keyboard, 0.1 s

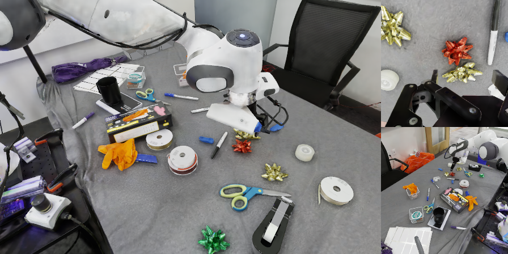R 146 520 545, 14 97 19, -80 0 59, 88. Camera 611, -4 67 74, 100 6 0

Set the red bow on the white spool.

-
